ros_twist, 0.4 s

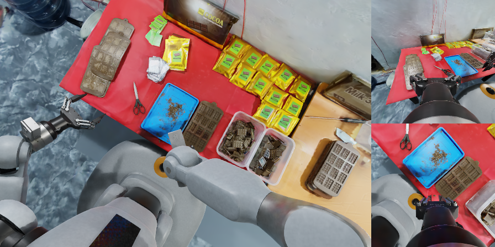R 303 -37 23, 4 4 -100, 74 -67 0, 28. L 296 330 122, 78 -22 -59, -27 -96 0, 102. Camera 355 -19 895, 6 3 -100, 50 -87 0

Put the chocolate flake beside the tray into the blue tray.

right_twist: {linear: {x: -0.004, y: -0.006, z: -0.015}, angular: {x: 0.01, y: 0.00, z: -0.03}}
right_gripper: {position: 0.028}
left_twist: {linear: {x: 0.000, y: 0.000, z: 0.000}, angular: {x: 0.00, y: 0.00, z: 0.00}}
left_gripper: {position: 0.102}
